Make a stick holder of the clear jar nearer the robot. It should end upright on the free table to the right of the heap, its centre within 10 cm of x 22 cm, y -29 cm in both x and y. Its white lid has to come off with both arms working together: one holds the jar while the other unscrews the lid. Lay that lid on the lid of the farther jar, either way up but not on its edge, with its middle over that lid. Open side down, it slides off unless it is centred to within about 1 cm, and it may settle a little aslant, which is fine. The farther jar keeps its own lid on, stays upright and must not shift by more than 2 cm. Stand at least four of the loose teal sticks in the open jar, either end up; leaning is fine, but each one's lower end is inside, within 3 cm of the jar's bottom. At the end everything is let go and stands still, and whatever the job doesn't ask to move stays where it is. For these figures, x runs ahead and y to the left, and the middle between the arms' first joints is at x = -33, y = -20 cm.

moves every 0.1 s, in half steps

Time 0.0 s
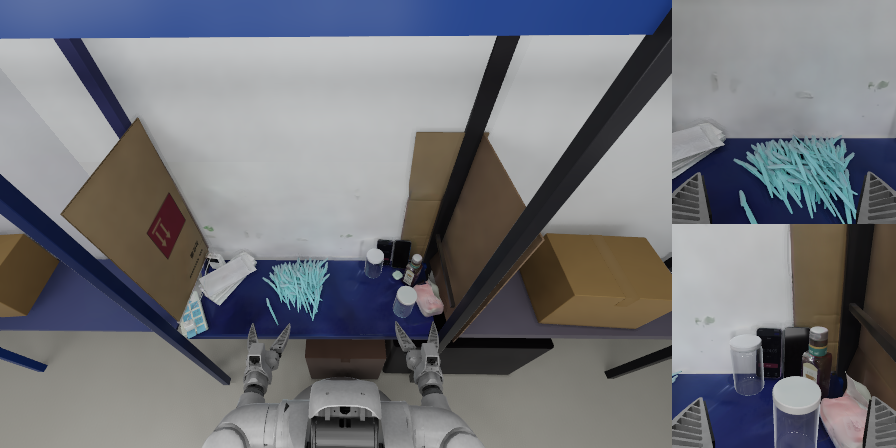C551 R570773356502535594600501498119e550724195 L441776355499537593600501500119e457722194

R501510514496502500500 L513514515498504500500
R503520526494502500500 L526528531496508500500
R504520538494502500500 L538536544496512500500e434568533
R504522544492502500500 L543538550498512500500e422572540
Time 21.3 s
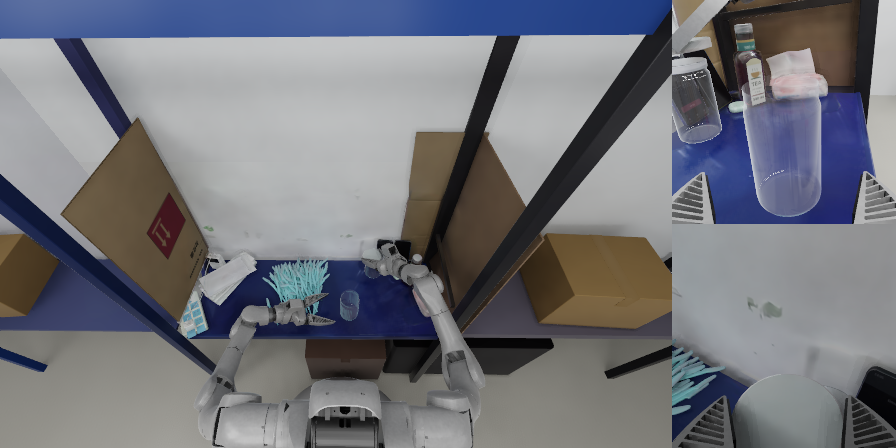C551 R539796444459560569587501550086e586756307 L493818391591533527525509404112e404750295

R517512527502508498490 L489490511509506510493
R515510525500506498490 L492496506507508510500
R509508522500504498490 L494496506506506508500
R507508518502504498490 L494496506504504506500
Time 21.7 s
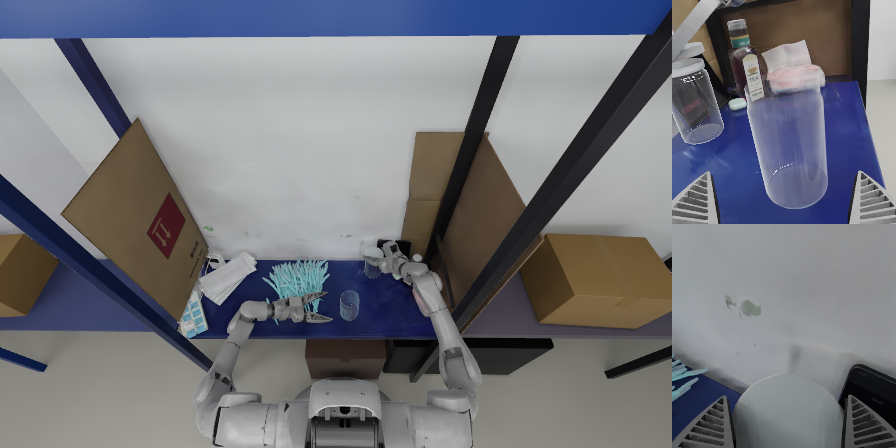C551 R542798448463561570589501546086e584756309 L491818392590537525521515403106e403748297

R505506514 L496498502504504504500e489480517
R505508512502502498490 L498498502504504504500e487478519
R505506512500504498490 L489492513504502504500
R505506512 L495490510504502504500
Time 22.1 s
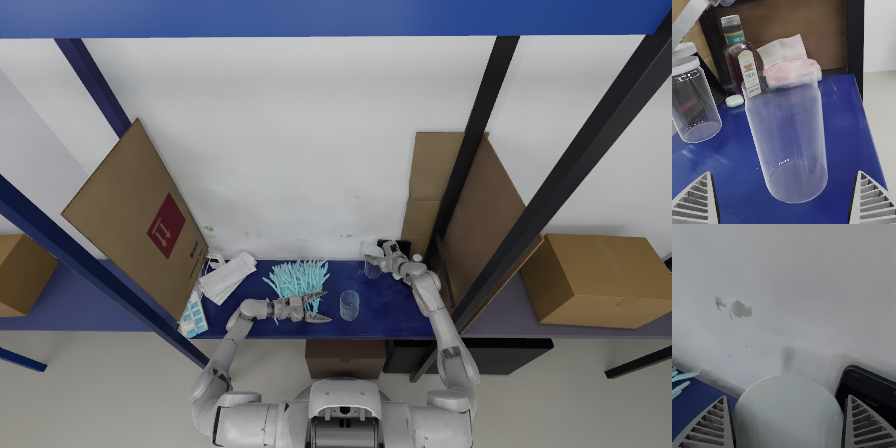C551 R543800450464560571590501544086e583756310 L491818392589539523518517403106e401745300

R505506510 L496494504
R504506508 L498498502502502502500
R500502506e490504499
Re490504499
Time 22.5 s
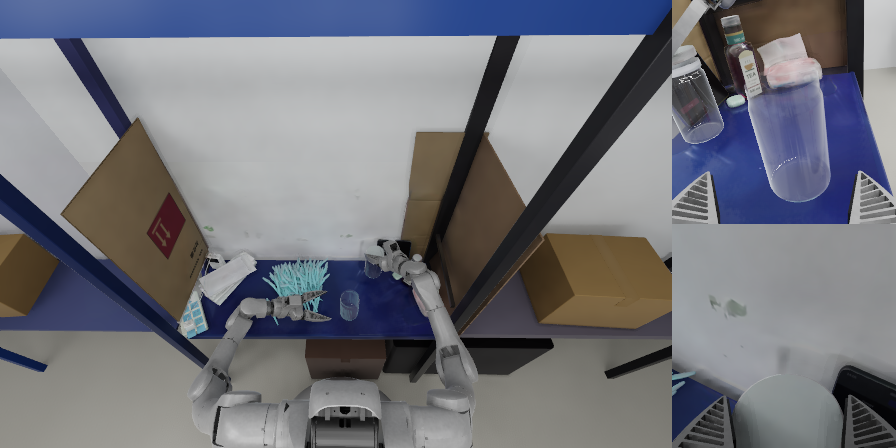C551 R544800451465561571590500544086e582756311 L490818393589540523517518403106e401745300

hold
R502504500
R504504500
R502504500
hold
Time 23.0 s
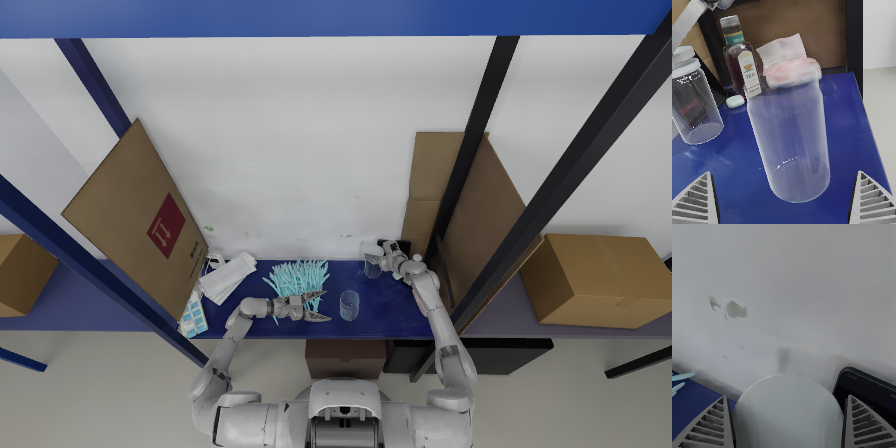C551 R544800451465561571590500544086e582756310 L490818393589540523517518403106e401745300

hold
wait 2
R504504498504502502490
R506506496506502504490
R504504496508500504490
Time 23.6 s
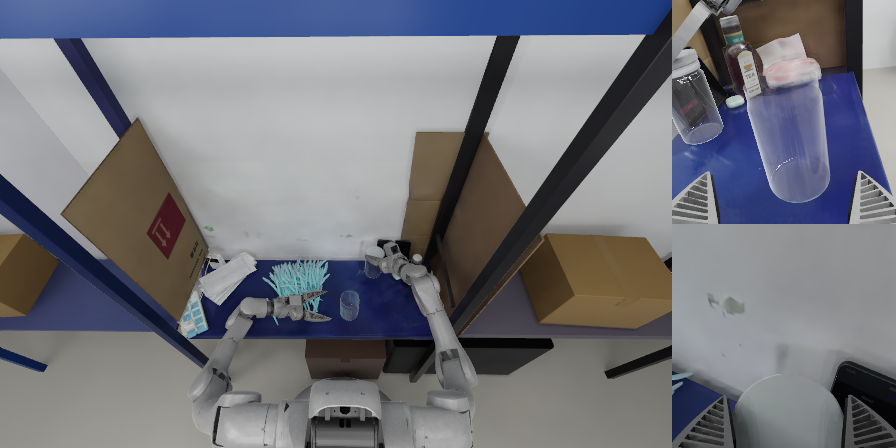C551 R544802451465558573590500543086e582758308 L490818393589540523517518403106e401745300

R502502498506500502490
hold
R502502500
hold
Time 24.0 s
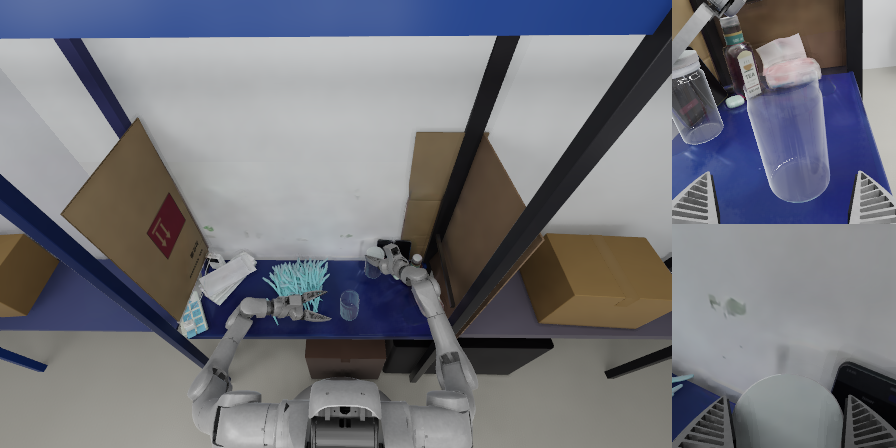C551 R544802450464557574590500544086e582759306 L490818393589540523517518403106e401745300

hold
hold
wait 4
R502500500500500500523 L494500504504506508496
R502500500500500500522 L486500507509510516500
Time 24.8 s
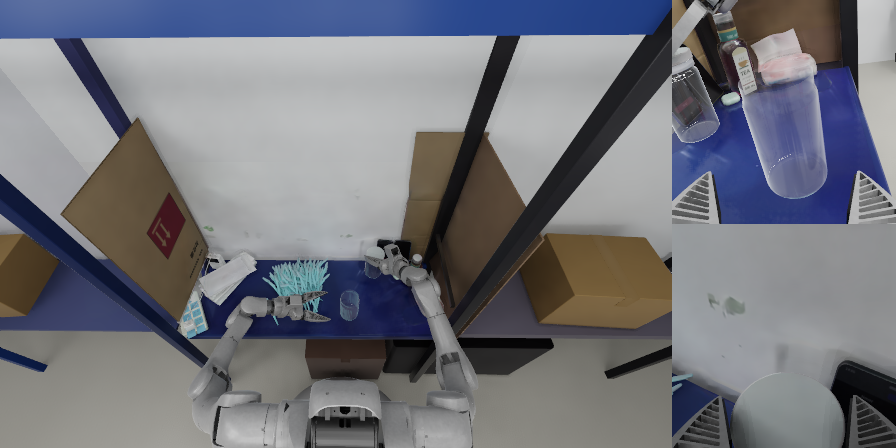C551 R544802450464557574590500543093e582759306 L490819392588542521514519403105e401744301

R500498502500500500515 L477494517515514521490
R498496502 L473496517517518525492
R504478492 L471490524519518525490
R509460480 L471490524519518527493e486458531
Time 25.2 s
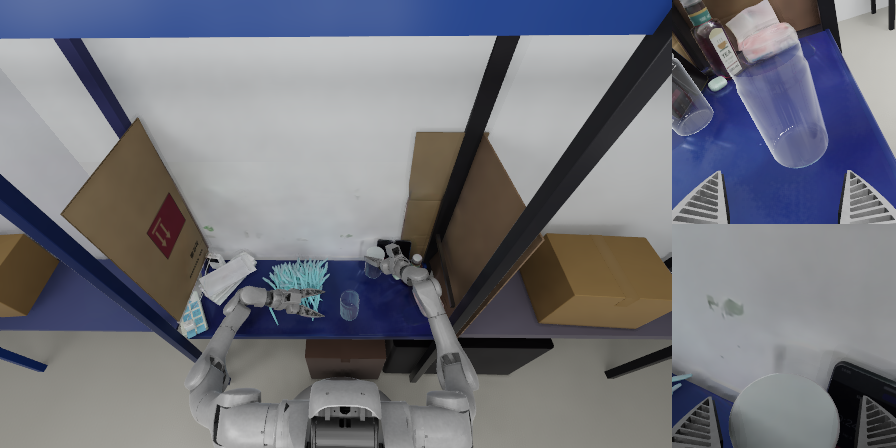C551 R546799449465557574590499543106e583759305 L484819395581556516496532405089e399738306

R512452463 L475492519519518525489e485456529
R511454451500496502500 L469486528519516523493
R506466460 L479488523515510515500
R499484448500494500500 L485490517513510515493
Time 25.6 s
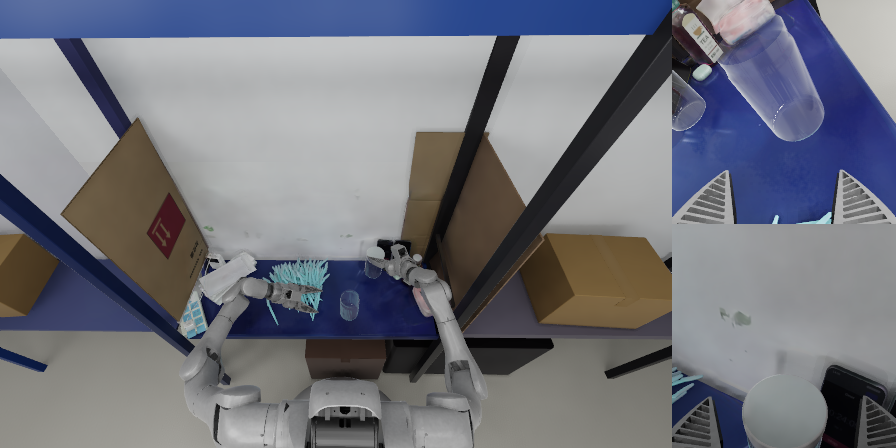C551 R549791443464556574590500544106e587759302 L479819398574565515482540410080e397733310

R494490432500490502500 L483496513513512519493
R494498430498490502500 L483492515513512517500
R494502428498490500500 L483494513511512515493e493470518
R492502422500490502500 L483494513513514517493e493466518
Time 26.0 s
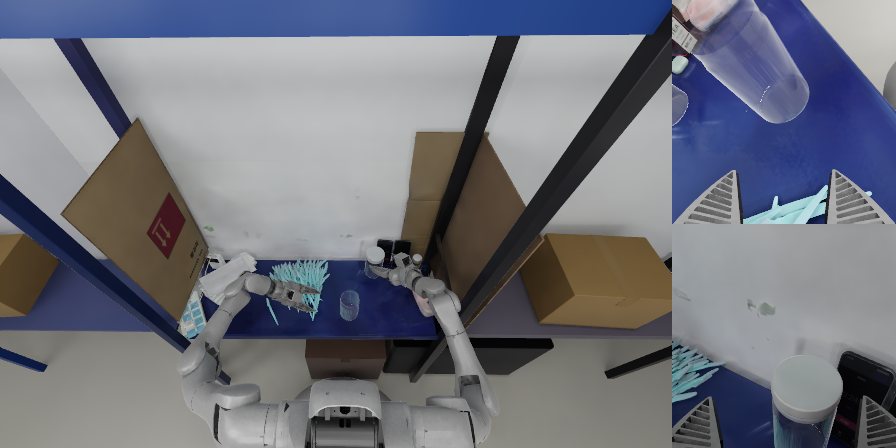C551 R549789429459555572587500550106e594760291 L475820399565575513467544416067e396728313

R492506424500490502500 L477486525515512517500
R488506425500488502500 L483488521515512517493
R488502423500488502500 L483492515515512517493
R488504427500488502500 L485494513513512517500
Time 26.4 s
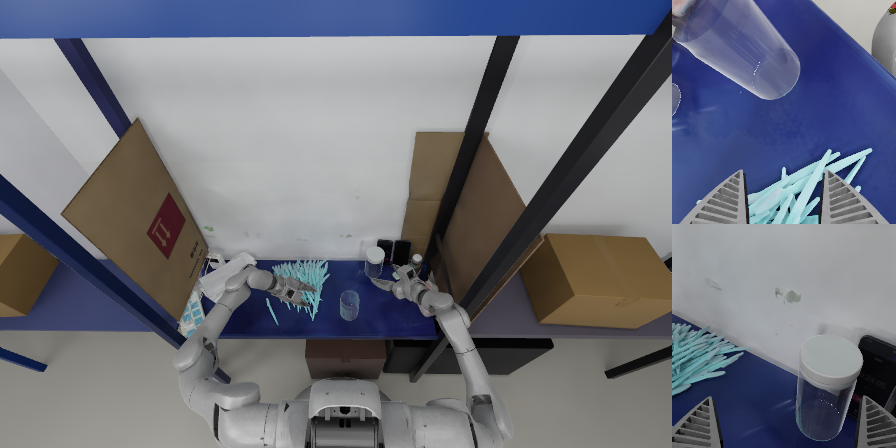C551 R549789415454555570583500555106e599760278 L471819403556581516454546425058e395724315

R488504427500488502500 L485496513513512517492
R490502422500488502500 L485494513513514517493e497474512
R488504425500490502500 L485494513511514517500e495472512
R486504425500490502500 L481484523515512517493
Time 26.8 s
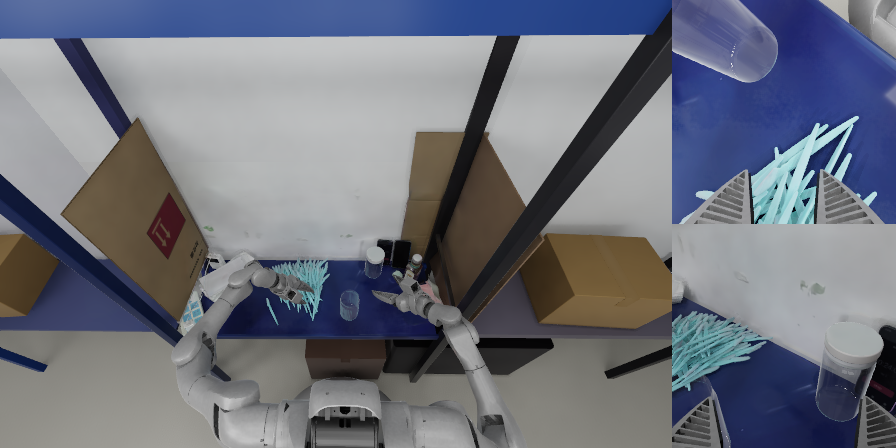C551 R549788401449554567580499561106e603758265 L467819405546587518440545434049e395721317

R486502421500488502500 L483488519515512517493
R488504425500488502500 L485496513513512515500
R490506454498492502500 L481496515515514519493
R493504482 L477494515517518525493
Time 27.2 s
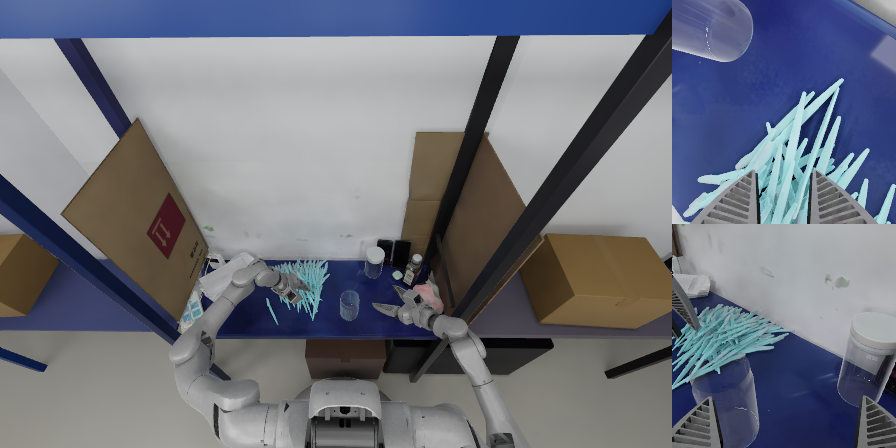C551 R548789390445553564576500565106e605756256 L462819408535591523428542445038e394718318

R496498496 L477492517517520525489e496478508
R494498496 L477494517517520525493e496478508
R494498496 L475486525521518525490
R494498496 L479490521519520525493
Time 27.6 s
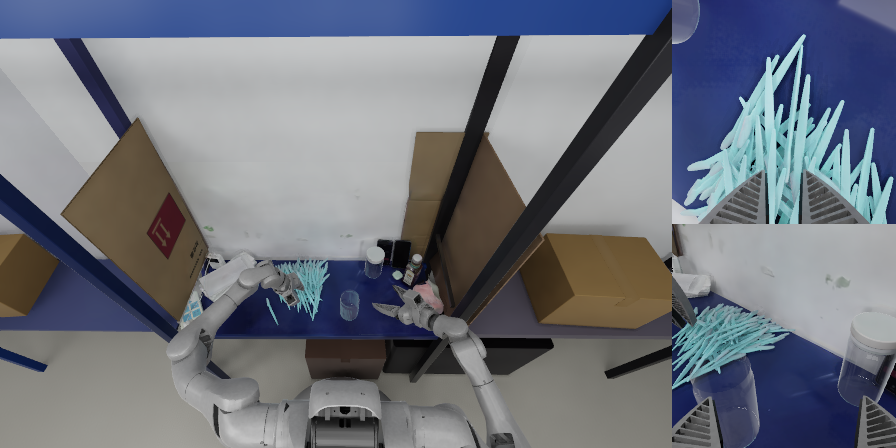C551 R547789390445553564576500565106e605756256 L456818412520593531413531461023e394716319

R496498498 L483500517517520525491
R496498498 L485506515517520525494
L494516506513514519500
L506518500509508510500
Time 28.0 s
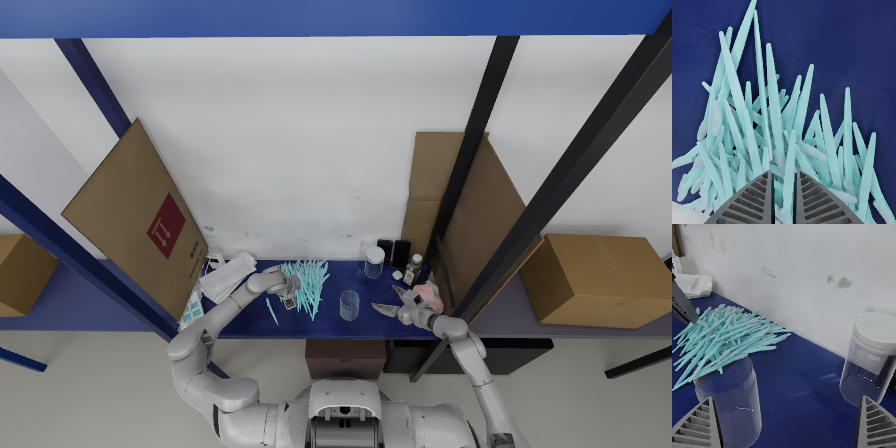C551 R547789390444553564576501565106e605756256 L452820415508591540405520474016e394716319

L510520495506506506500
L508518496504506504500
L510516495502504504500
L508514498502504504500
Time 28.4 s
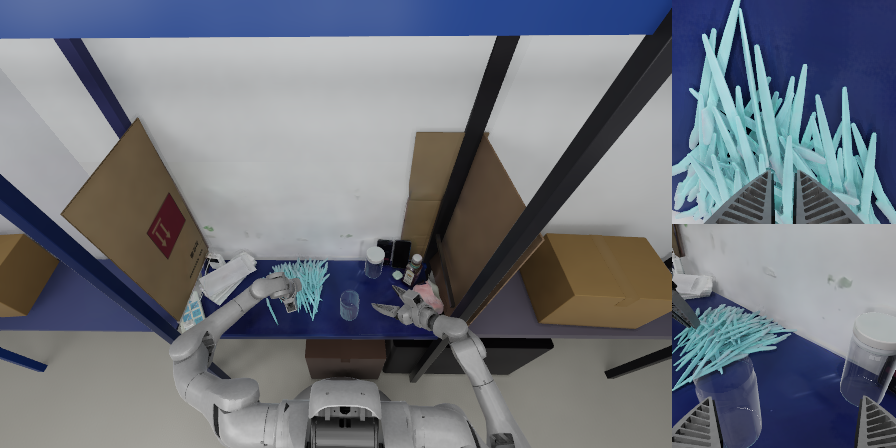C551 R547789390444553564576501565106e605756256 L452822415506591542404516478016e395718319

L508512496e502498504
L508512496502504502500e502496504
L504502508506502504500
L504500506
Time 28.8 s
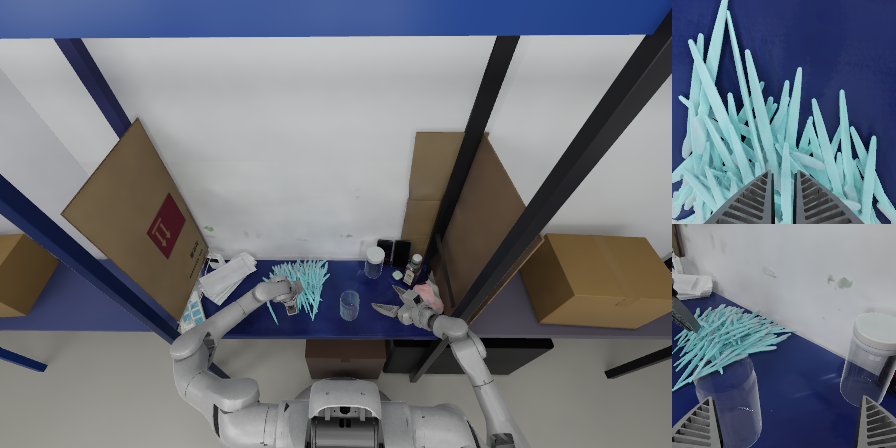C551 R547789390444553564576501565106e605756256 L452825415503590544403513480016e395718319

L506500500
L506502496
L504502496
L504504498
L504504498
L502502498
hold
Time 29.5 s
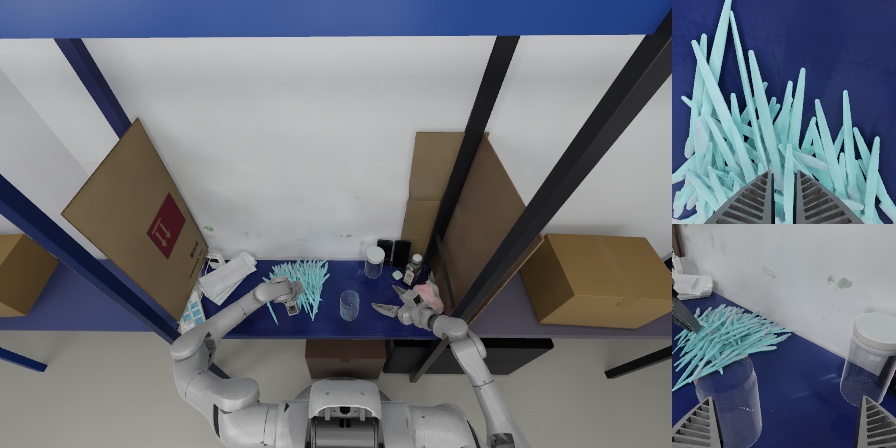C551 R547789390444553564576501565106e605756256 L453825415504590544403514480016e396718319

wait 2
L500520500
L498538500
L498532498498500498500
L500518498
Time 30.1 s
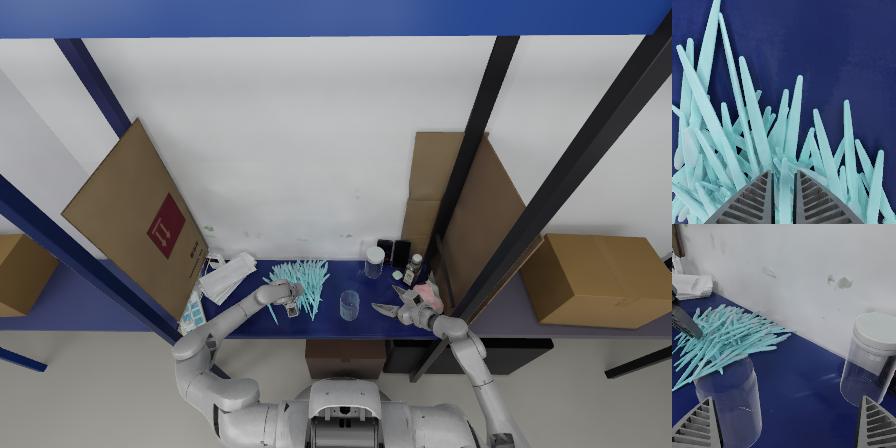C551 R547789390444553564576501565106e605756256 L452830415504590544403514480016e396720320

L502514500
L502512498500500500495
L502506498500500500495
L502502500500500500495
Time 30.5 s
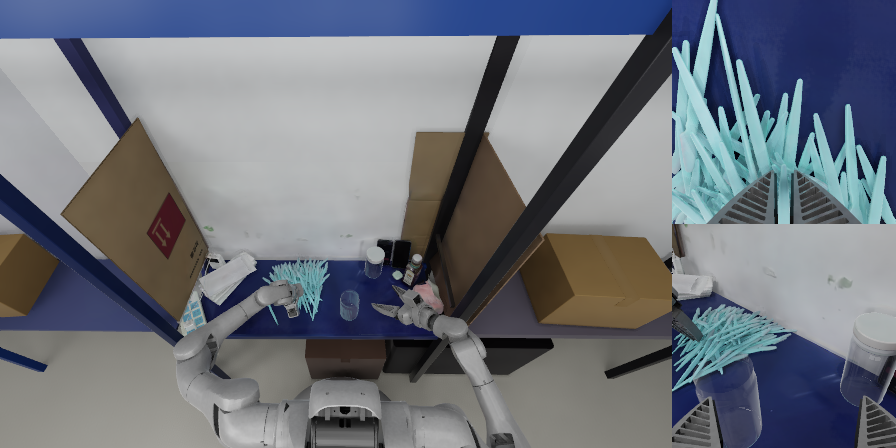C551 R547789390444553564576501565106e605756256 L453831415504590544403515480010e397721320

L502500500500500500495
L500502498500500500495
L496502498498500500495
L496502498
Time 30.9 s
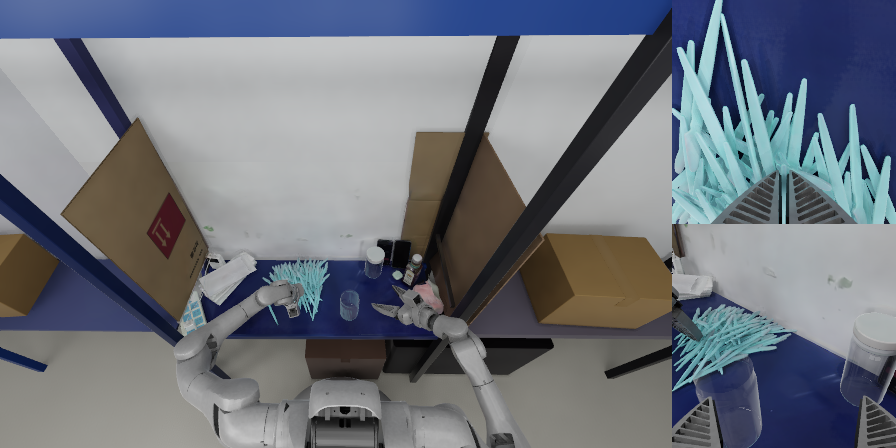C551 R547789390444553564576501565106e605756256 L453831415505590544403515480004e397721320

L496502498
L496502498500500502508
L496472498
L496442498
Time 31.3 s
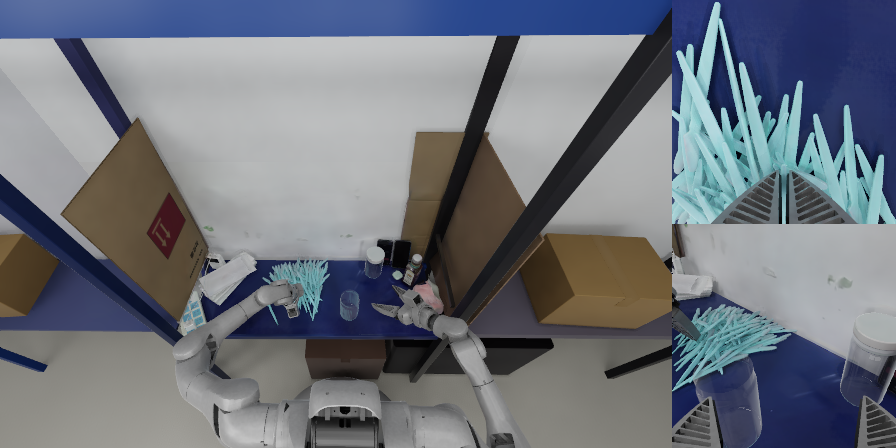C551 R547789390444553564576501565106e605756256 L453829414504590544403514480004e396720319

L500452504
L500478506
L502494502
L502494504
L502494504
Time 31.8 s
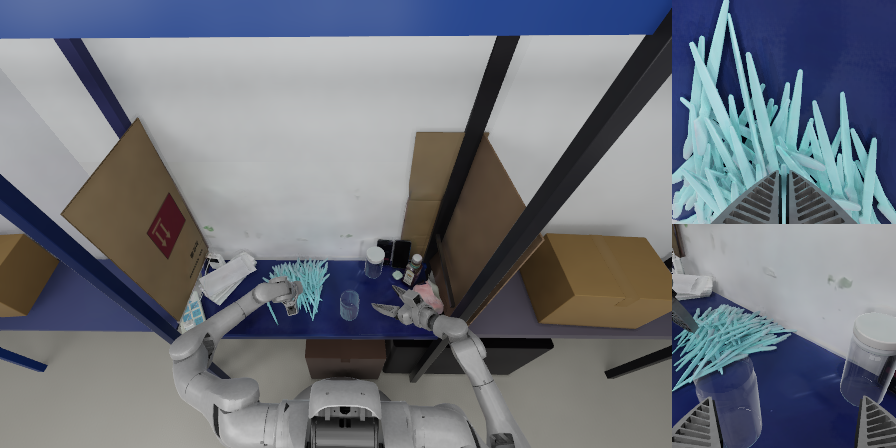C551 R547789390444553564576501565106e605756256 L452825414504590544403514480004e395718319

L502494504
L502496502
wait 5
L518484493494494492500
L537468486487488487500
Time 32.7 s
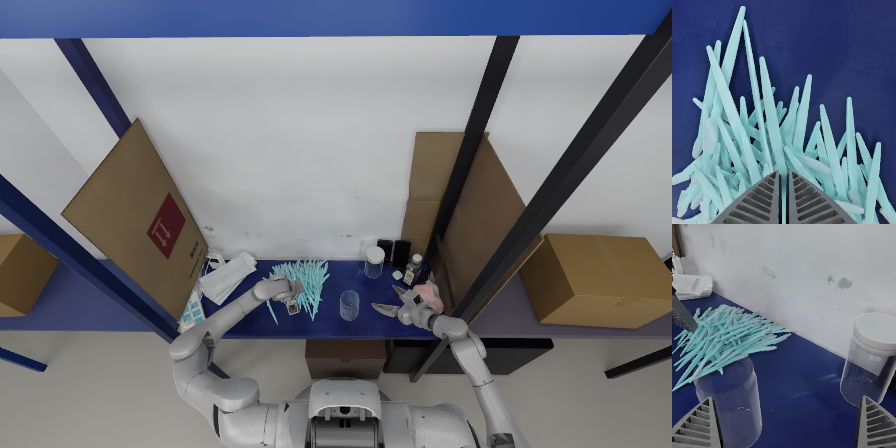C551 R547789390444553564576501565106e605756256 L454823413505591542404516478004e395717319

L557450483485484483500
L569440478481480479500
L577434478479480477500
L577432480481478477500
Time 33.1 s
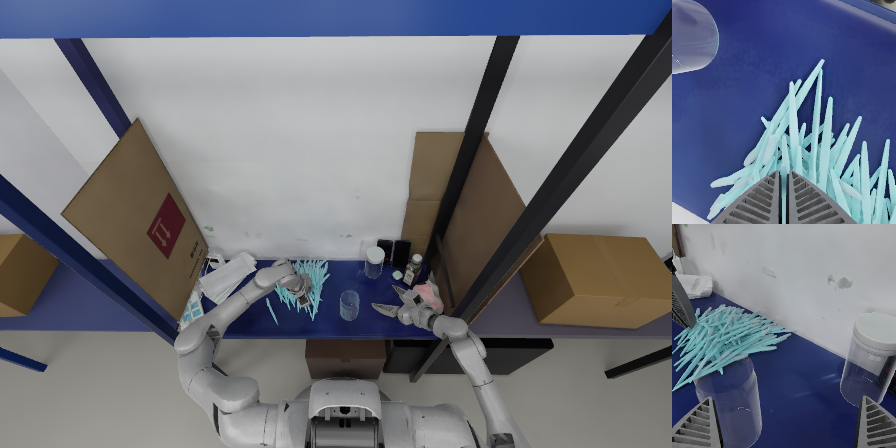C551 R547789390444553564576501565106e605756256 L469811407515595528412526460004e398715323

L573434478481478477500e511468525
L575436474479478477500e511462527
L568424490483476479500
L573430482481478477500
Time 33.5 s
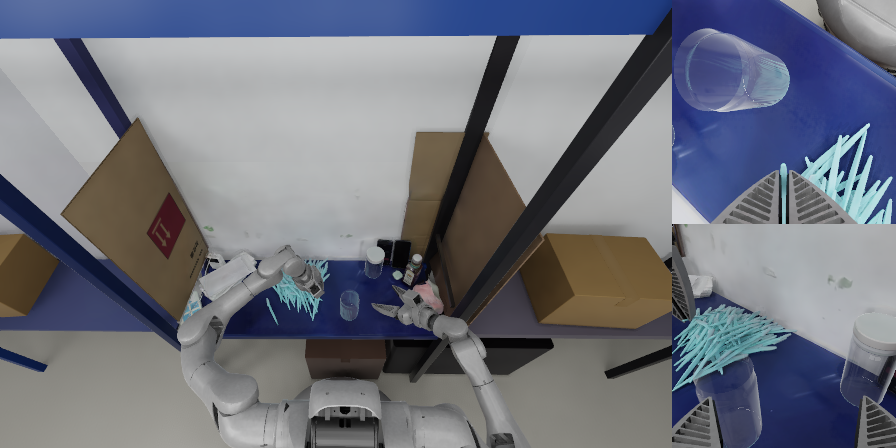C551 R547789390444553564576501565106e605756256 L484798401528595516425532442004e400710328

L575434474479478477500
L571434478479478479500e511464519
L573432480481478479500
L573430482481478477500
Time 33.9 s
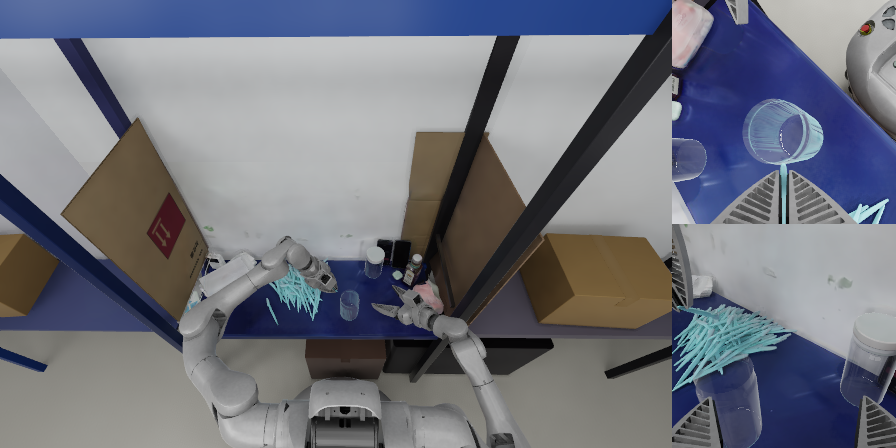C551 R547789390444553564576501565106e605756256 L497786396540591507439533428004e402706331

L575434476479478477500
L575438474479478477500e507476512
L575440472479478477500e505472512
L565434485481476479500
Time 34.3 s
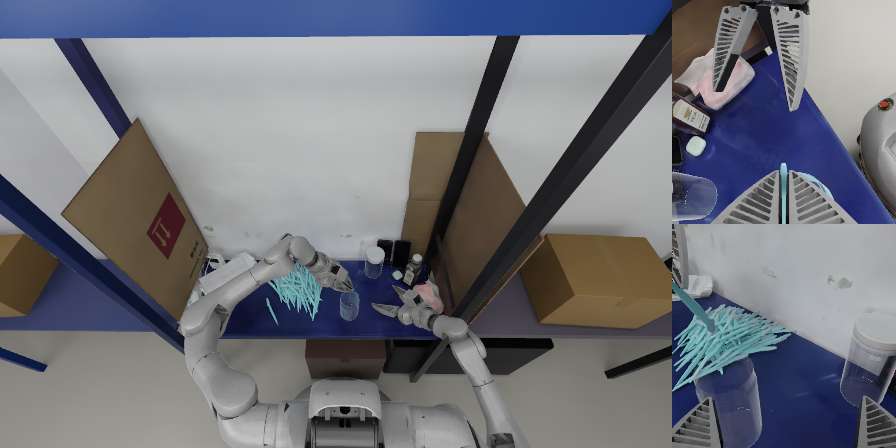C551 R547789390444553564576501565106e605756256 L515771389557582500459528413004e403703333

L556458489479478479500
L548484490479478477500
L522532503477476477500e489524487
L501568514475478479500e487532481
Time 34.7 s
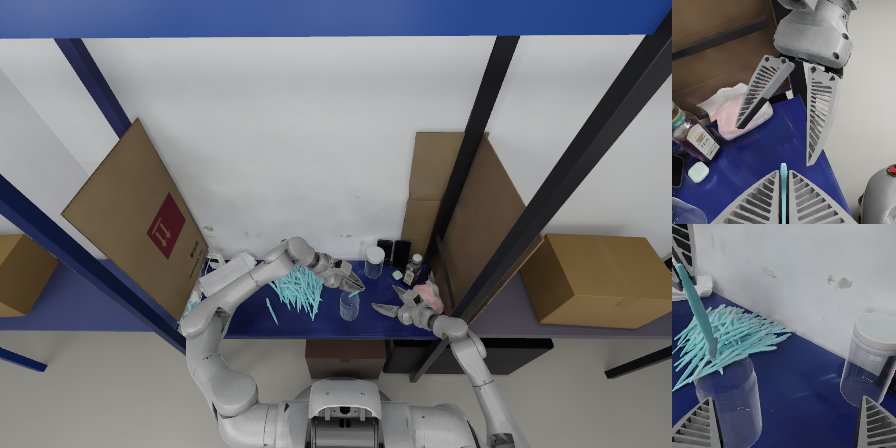C551 R547789390444553564576501565106e605756256 L523769388570571497477519404004e403707332

L487550521485486489500
L487552515489488491500
L487562519487486487500
L481580519483484485500
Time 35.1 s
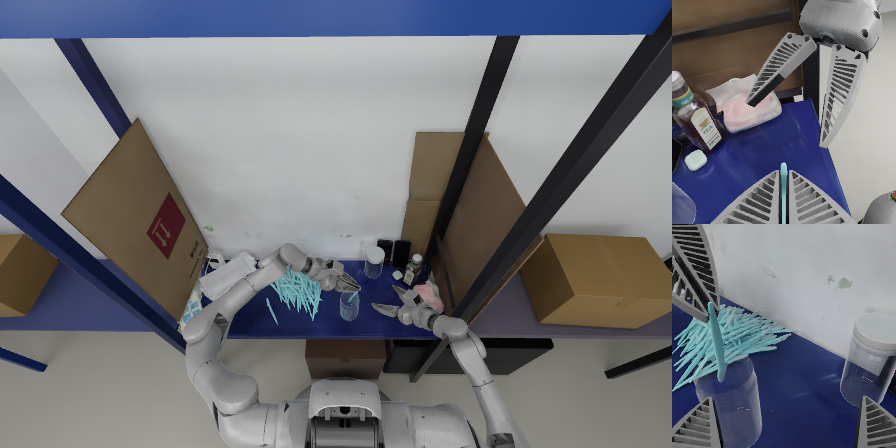C551 R547789390444553564576501565106e605756256 L520780392577564498488511401004e402713329

L489550511489490491500
L488550509492492492500
L487560517491490490500
L483576517487490491500
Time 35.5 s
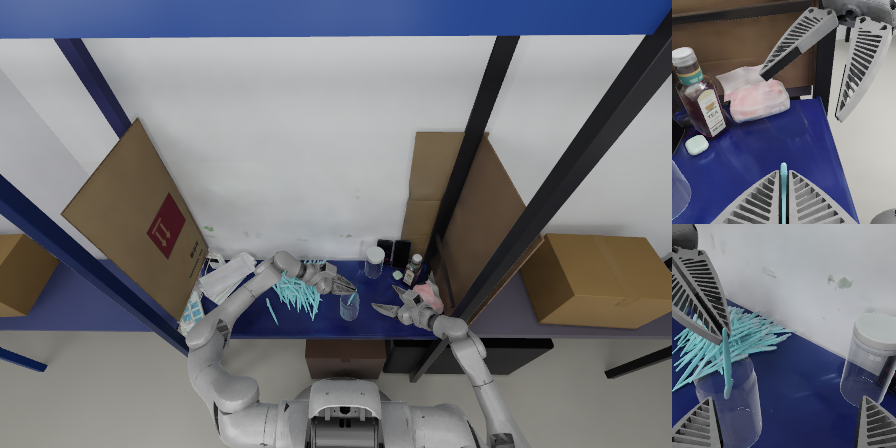C551 R547789390444553564576501565106e605756256 L517790396581559500495506400004e403719327

L490550507492494494500
L496552498494496496500
L496560502496496496500
L494560500496496496500
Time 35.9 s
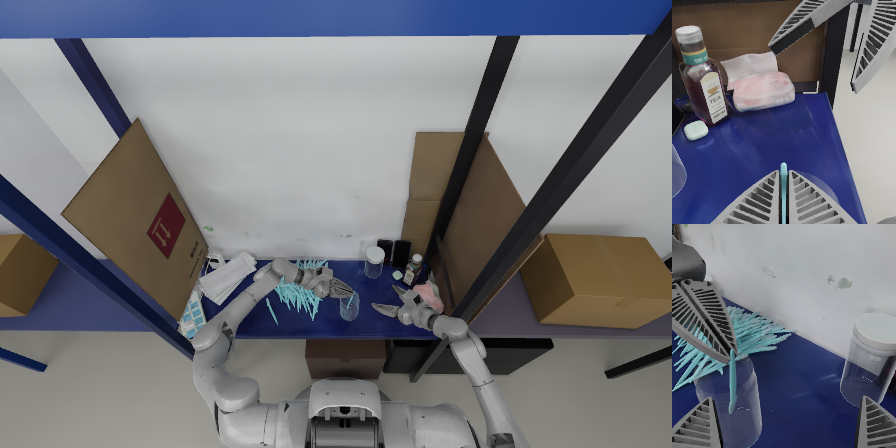C551 R547789390444553564576501565106e605756256 L516800397583556500499502400004e406723327

L496542500
L500534498e510504505
L500522496498500502514e506498506
L500504504500500500511
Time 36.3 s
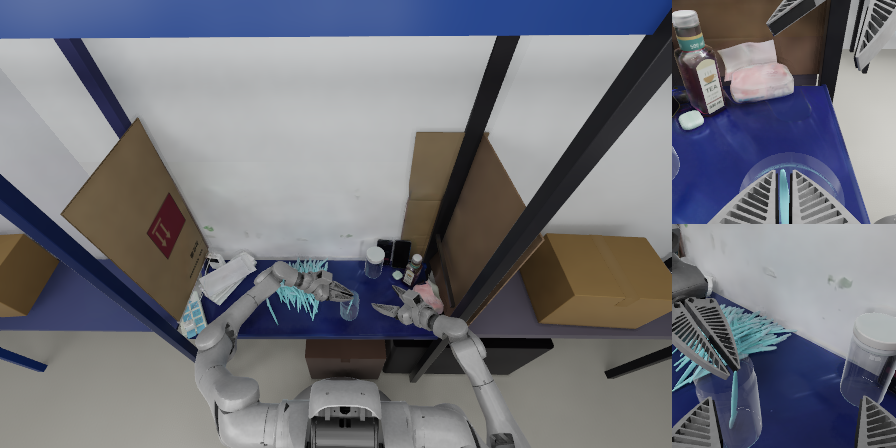C551 R547789390444553564576501565106e605756256 L516805397583555500499501400012e408725328

L500500504500500500506
hold
hold
hold
L496470498
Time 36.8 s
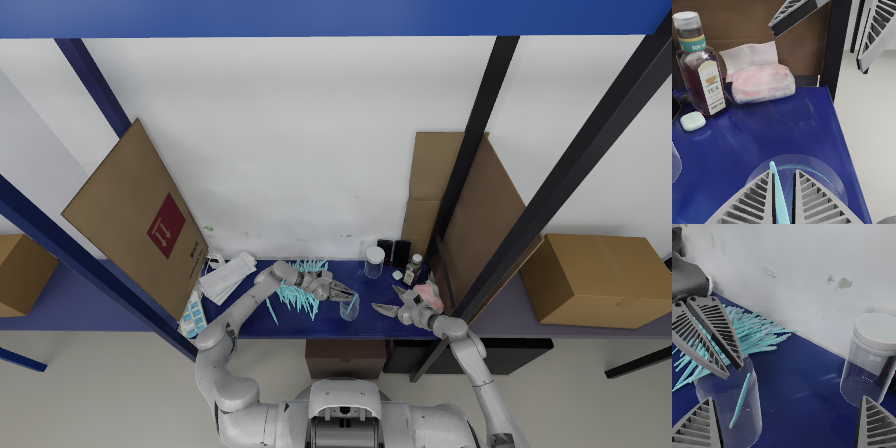C551 R547789390444553564576501565106e605756256 L516805397583555500499501400014e408725328

L492438498
L490452503
L492486502
hold
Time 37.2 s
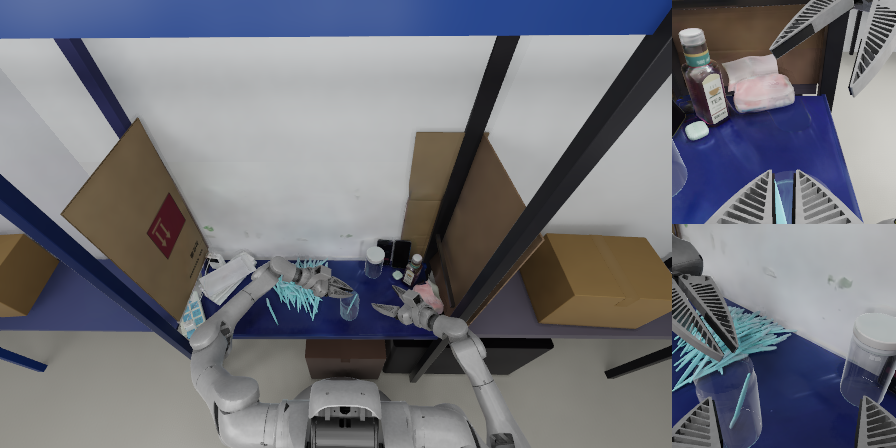C551 R547789390444553564576501565106e605756256 L515797397583555500499501400014e405721327

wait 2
L490502505506506506500
L480502509513510509500
L471502518519516515500
L463506520523522519500
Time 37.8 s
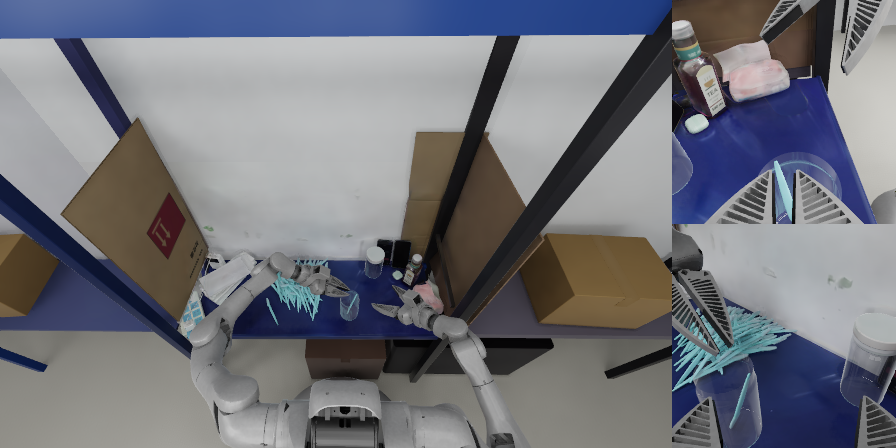C551 R547789390444553564576501565106e605756256 L510798399578562498489510401014e405718329

L463500524525524521500
L463500524525524521500
L463498524525522519500
L463500524523522519500e509456522
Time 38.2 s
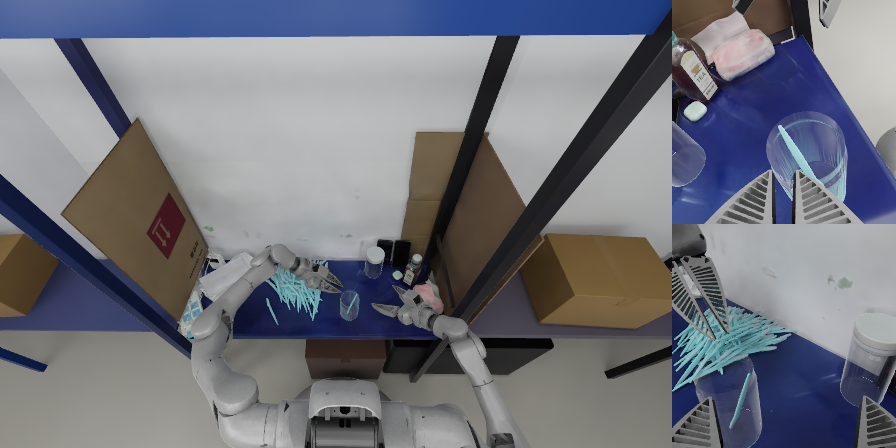C551 R547789390444553564576501565106e605756256 L502800402568574496470522407014e407713333

L463504522523524521500e509454524
L458494538527522521500
L460502532527522519500
L461508524525524519500
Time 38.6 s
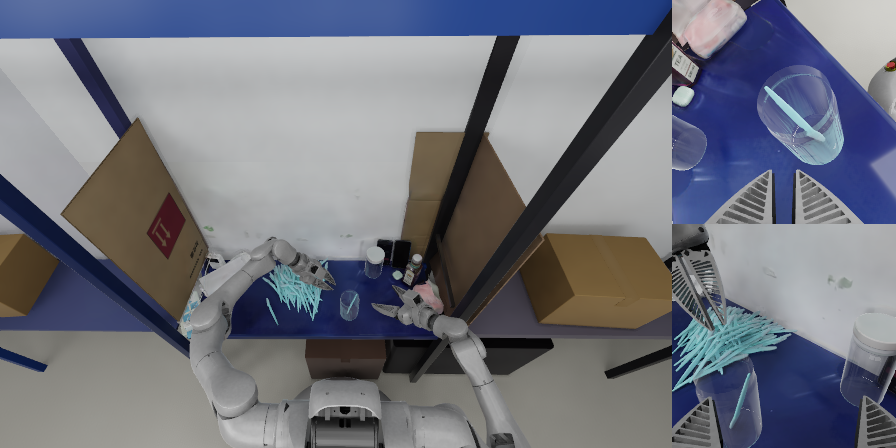C551 R547789390444553564576501565106e605756256 L494801407556583500452532418014e408706336

L461512522523524519500e507468512
L461514522523524521500e507468512
L460506534527522521500
L463512528525524519500
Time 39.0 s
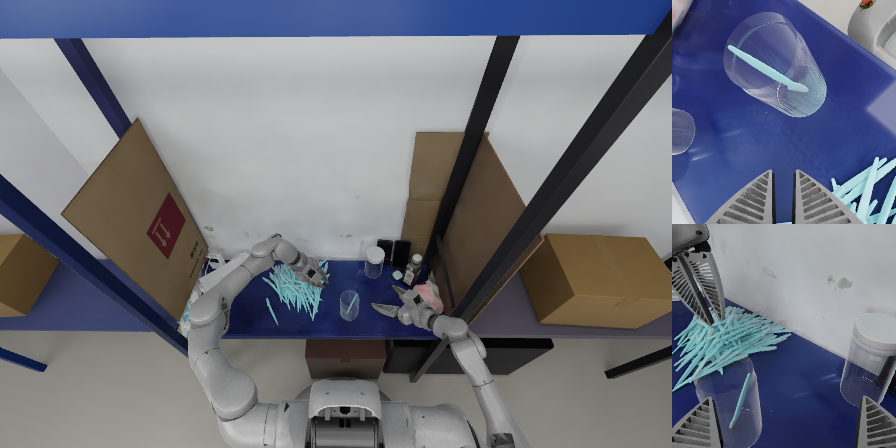C551 R547789390444553564576501565107e605756256 L485804412543590506434536434014e409702337

L463520522523524519500
L461520522523524519500
L461520520523524519500
L463520520523524519500
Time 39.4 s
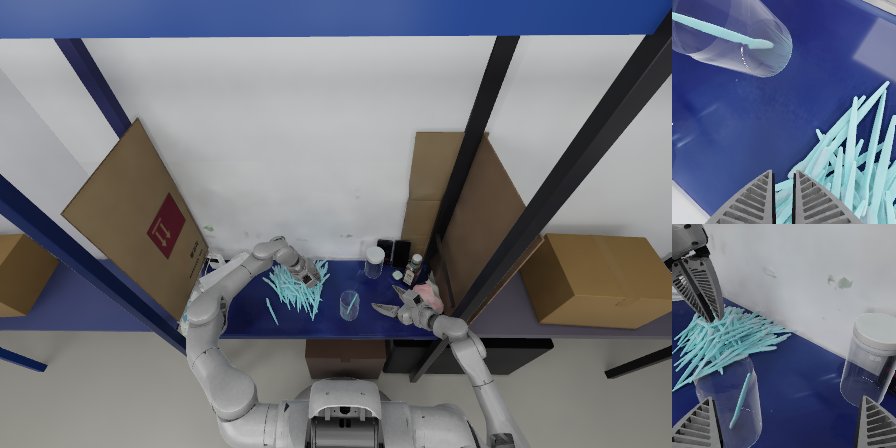C551 R547789390444553564576501565107e605756256 L478808416533594514421535450014e409700337

L463520520523524519500e490488497
L463520520523524519500e488490495
L461514524525524519500
L463520518523524519500
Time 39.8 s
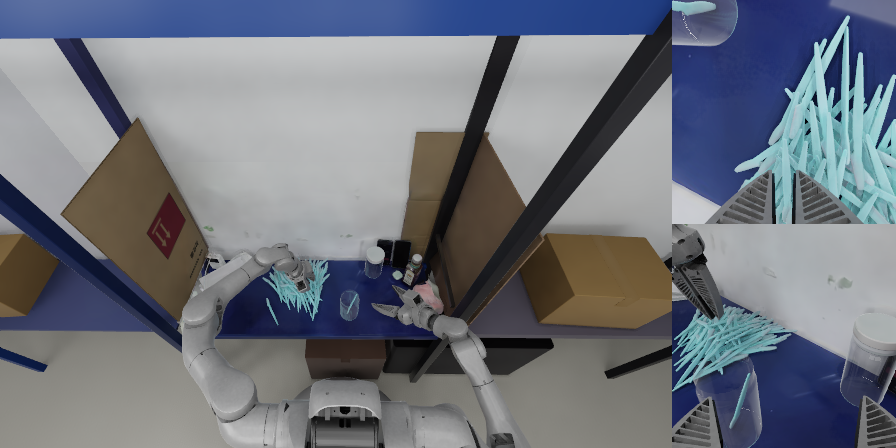C551 R547789390444553564576501565107e605756256 L469812422521594527408529473014e406699336

L478514507513514511500
L484516503511512509500
L480522507515516513500
L482524505513514511500
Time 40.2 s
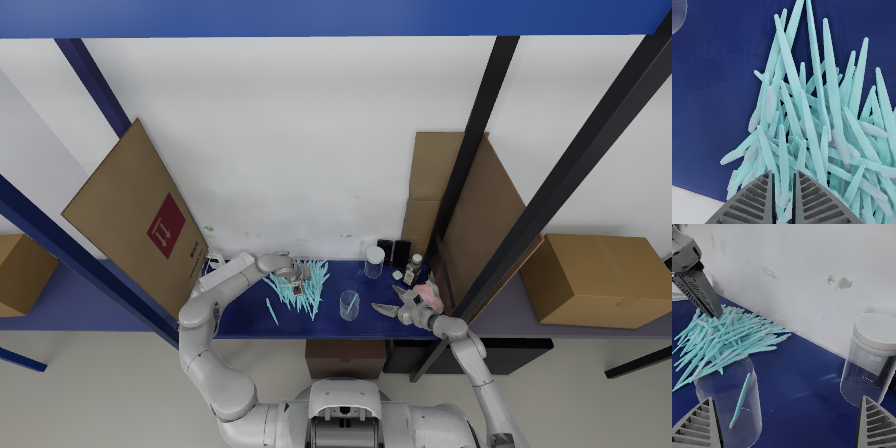C551 R547789390444553564576501565107e605756256 L464815424516592535404522485014e405700335

L492524500508510508500
L496524498508508508500
L500522496506508506500
L500518496504506504500
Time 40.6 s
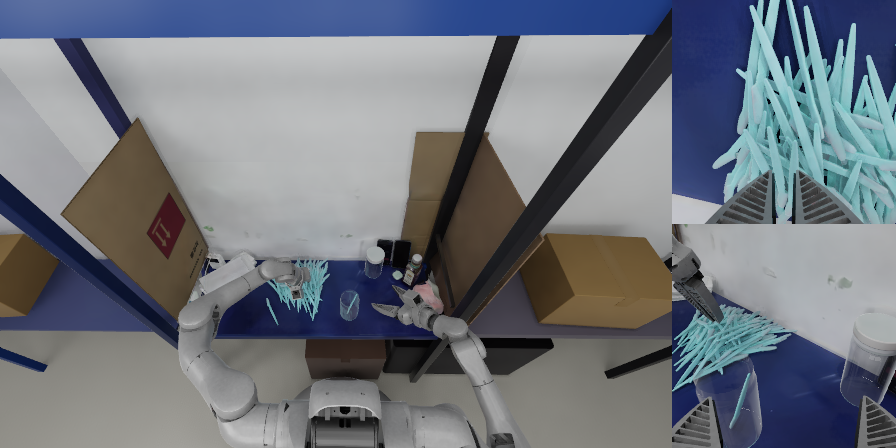C551 R547789390444553564576501565107e605756256 L463818425514591539402518492014e404701334

L498516496504506504500
L500516496504506504500
L500518496504506504500
L500516496504504504500
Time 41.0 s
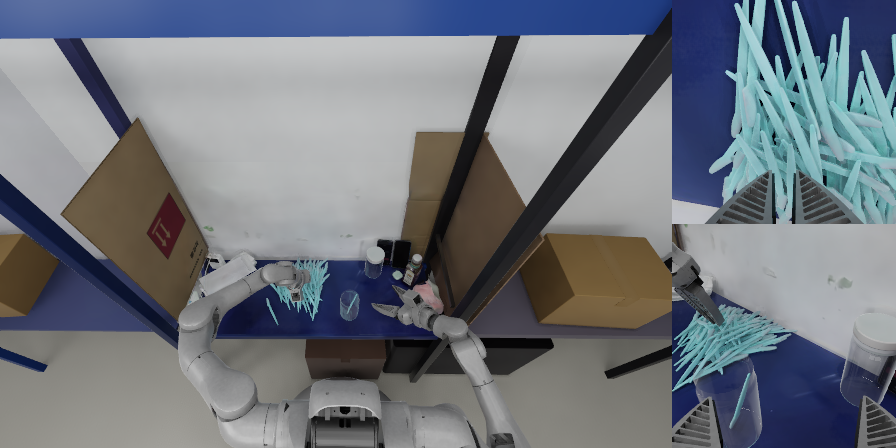C551 R547789390444553564576501565107e605756256 L463820425512590542401516496014e404702334

L500512496
L500508496
L500508496
L500508496
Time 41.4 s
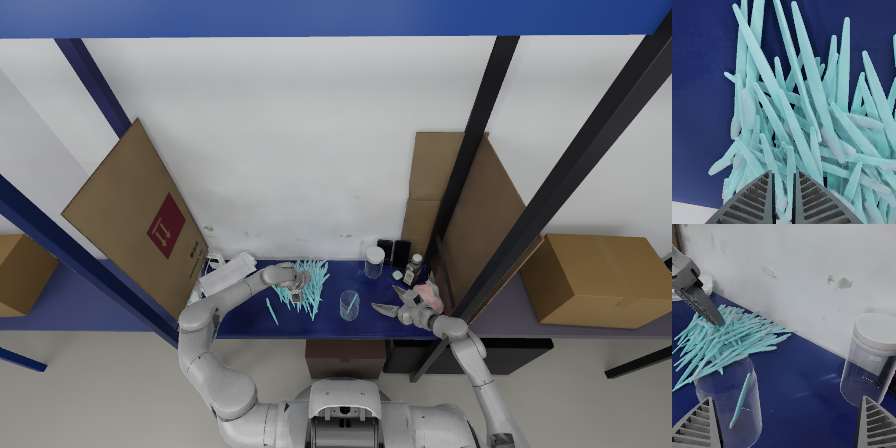C551 R547789390444553564576501565107e605756256 L463821425512590542401515496014e404703333

L500506496
hold
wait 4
L498522502
L496540504
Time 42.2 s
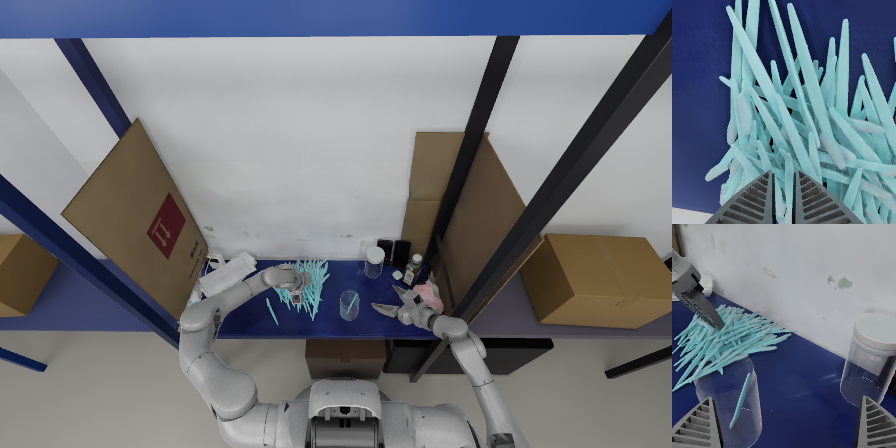C551 R547789390444553564576501565107e605756256 L463824425512590542401515496014e404704334

L498532502
L500518502
L500514502
L500510500500500500495
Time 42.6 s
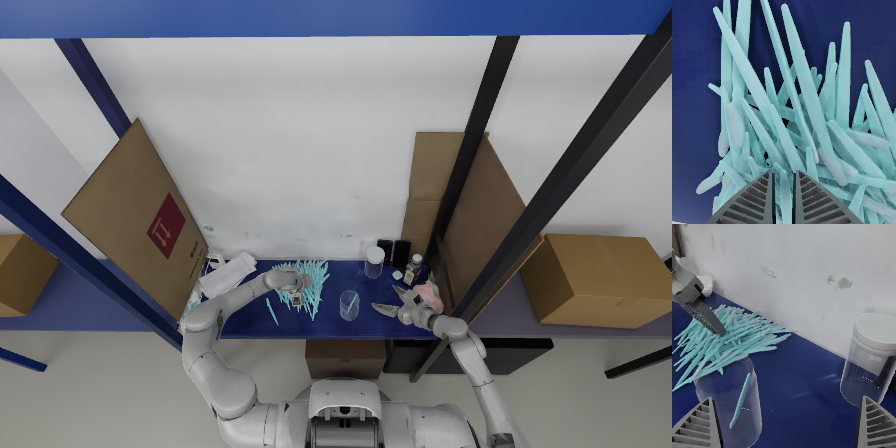C551 R547789390444553564576501565107e605756256 L463828425512590542401515496013e406706334

L500504502500500500495
L498500502500500500495
L498500502500500500495
L498500502500500500495
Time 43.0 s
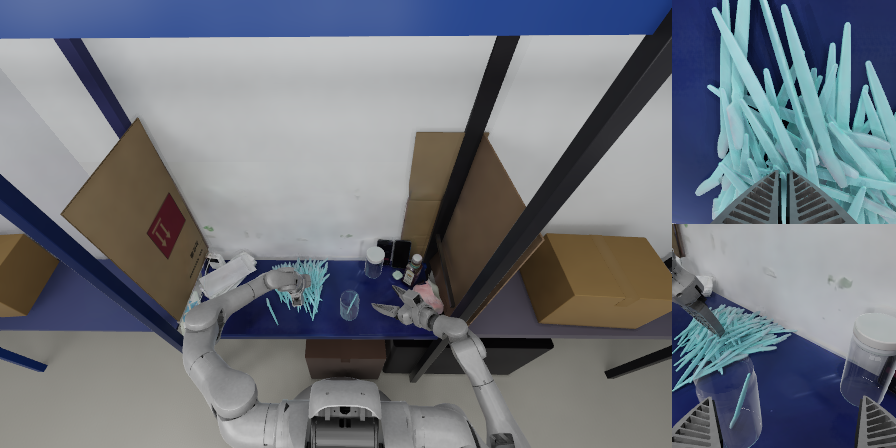C551 R547789390444553564576501565107e605756256 L463829425512590542401515496004e406706334

hold
hold
hold
L500468500500500500508
L500438500
